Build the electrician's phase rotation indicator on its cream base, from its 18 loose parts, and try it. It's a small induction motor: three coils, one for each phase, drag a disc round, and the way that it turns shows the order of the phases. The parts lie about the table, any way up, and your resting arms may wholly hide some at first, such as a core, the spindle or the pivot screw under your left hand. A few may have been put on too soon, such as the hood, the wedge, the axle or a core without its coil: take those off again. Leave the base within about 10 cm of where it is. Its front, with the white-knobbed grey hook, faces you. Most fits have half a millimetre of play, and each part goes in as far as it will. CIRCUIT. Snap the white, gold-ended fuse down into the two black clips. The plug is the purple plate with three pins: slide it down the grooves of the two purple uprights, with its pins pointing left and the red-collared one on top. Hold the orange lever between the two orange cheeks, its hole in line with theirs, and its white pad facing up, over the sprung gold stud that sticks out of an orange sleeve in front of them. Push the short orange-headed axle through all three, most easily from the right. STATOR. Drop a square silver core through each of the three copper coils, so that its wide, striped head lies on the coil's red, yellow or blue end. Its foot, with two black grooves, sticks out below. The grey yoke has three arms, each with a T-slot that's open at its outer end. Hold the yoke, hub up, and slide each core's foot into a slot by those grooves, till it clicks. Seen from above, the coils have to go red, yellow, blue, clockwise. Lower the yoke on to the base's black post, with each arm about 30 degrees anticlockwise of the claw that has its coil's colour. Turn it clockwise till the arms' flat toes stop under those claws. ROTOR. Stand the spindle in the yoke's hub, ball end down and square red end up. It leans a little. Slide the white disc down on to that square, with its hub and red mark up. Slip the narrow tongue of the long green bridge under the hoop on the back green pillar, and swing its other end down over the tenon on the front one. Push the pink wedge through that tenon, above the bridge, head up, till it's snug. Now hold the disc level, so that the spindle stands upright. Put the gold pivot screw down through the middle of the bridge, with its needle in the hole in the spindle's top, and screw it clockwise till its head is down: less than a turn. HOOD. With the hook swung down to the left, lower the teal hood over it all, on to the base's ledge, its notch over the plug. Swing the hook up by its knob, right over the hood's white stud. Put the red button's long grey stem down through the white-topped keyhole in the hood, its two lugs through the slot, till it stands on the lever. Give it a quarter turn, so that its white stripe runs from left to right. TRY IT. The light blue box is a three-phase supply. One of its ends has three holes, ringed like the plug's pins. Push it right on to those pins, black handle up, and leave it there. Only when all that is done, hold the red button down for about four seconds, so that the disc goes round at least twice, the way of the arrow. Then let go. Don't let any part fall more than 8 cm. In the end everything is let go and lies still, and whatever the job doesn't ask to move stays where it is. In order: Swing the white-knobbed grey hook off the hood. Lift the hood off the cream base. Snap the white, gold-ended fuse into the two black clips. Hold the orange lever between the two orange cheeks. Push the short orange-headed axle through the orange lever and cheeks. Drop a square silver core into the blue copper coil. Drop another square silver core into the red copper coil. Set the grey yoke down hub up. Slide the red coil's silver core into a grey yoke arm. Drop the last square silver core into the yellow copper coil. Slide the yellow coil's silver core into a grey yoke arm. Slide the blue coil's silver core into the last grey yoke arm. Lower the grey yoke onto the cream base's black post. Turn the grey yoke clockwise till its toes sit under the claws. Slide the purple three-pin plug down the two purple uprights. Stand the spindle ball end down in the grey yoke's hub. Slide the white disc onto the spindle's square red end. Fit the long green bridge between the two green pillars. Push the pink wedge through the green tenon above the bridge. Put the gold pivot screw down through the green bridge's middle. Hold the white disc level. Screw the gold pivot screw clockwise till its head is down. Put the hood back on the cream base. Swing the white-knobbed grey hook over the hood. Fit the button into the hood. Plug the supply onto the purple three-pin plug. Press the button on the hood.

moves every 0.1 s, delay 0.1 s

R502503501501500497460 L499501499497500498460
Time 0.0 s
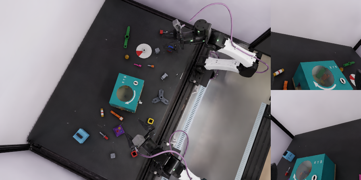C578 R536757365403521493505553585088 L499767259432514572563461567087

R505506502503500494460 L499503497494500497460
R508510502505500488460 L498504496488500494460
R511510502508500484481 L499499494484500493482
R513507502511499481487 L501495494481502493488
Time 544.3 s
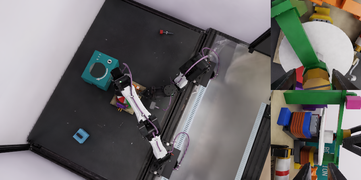C578 R508827311402517494483401497016 L488819311500600500600500501037

L501495498500424499500
L501495499500436500500
L501494499501458500500
L501494499501474500500
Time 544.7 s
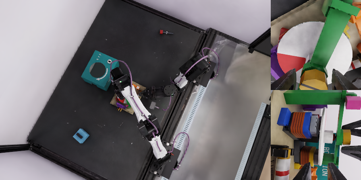C578 R508827311402517494483401497016 L488819311500600500577500564037

L500494499501486500500
L501494499500492500500
L501494499500495500500
L501495499500497500500
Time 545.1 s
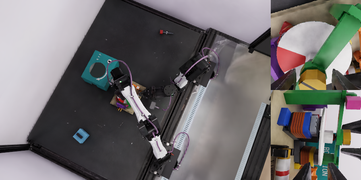C578 R508827311402517494483401497016 L488819310500600500565500576037

L500494499
L500495499
L500495500
L500495501
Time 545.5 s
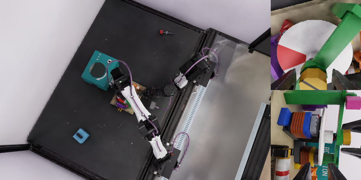C578 R508827311402517494483401497016 L488819310500600500564500577037

L499495502
L499496501
L500498501
hold
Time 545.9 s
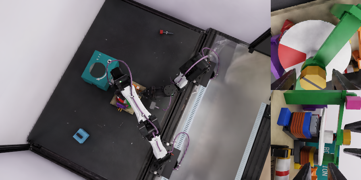C578 R508827311402517494483401497016 L488818310500600500564500577037

hold
L500499500500500500484
L500499499500500500484
L500499499500500500490
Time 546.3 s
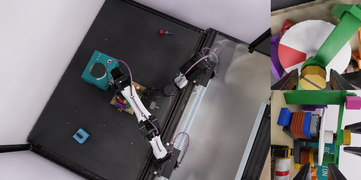C578 R508827311402517494483401497016 L488818310500600500564500577026

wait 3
L501500500500500500506
hold
L501500499500512500500
L500500499500524500500
L500500499500542500500
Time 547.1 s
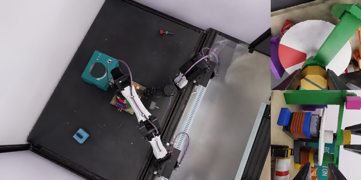C578 R508827311402517494483401497016 L488818310500600500568500573026

L501500500500556500500
L501500500500555500500
L501500499500549500500
L500500499500541500500
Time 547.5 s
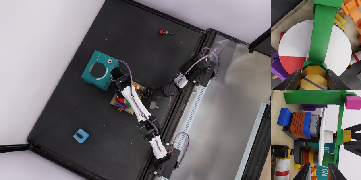C578 R508827311402517494483401497016 L488818310500600500594500535026

L500500499500535500500
L500500499500532500500
L500500499500531501500
L500500499500530501500
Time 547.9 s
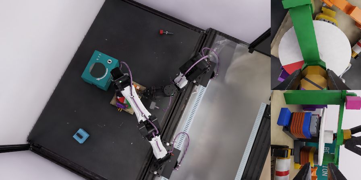C578 R508827311402517494483401497016 L488818311501600500600499507026

L500500499500530501500
L500501499500529501500
L499501499500529501500
L499501498500529501500
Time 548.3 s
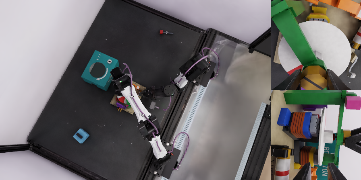C578 R508827311402517494483401497016 L488818311501600500599499485026

L499500499500530501500
L499501499500530501500
L499501499500530501500
L499501499500529501500
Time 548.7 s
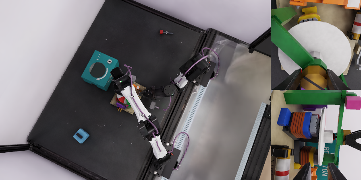C578 R508827311402517494483401497016 L488818311501600500591499459025

L499501499500529501500
L500500500500500500500
L500500500500500500500
hold
